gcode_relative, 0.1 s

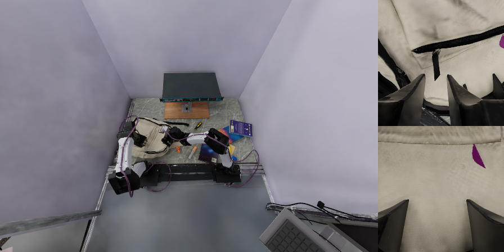R 238 175 66, 27 83 -49, 95 -32 -1, 70. L 179 317 132, 28 7 -96, 88 -41 23, 28. Camera -180 12 975, 51 -3 -86, -2 -100 3

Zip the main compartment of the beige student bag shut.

T1 G91 G1 X0.0 Y0.0 Z0.0 A0.0 B0.0 C0.0 S70.4
T2 G91 G1 X-0.5 Y-0.4 Z0.2 A0.0 B0.2 C0.0 S29.9
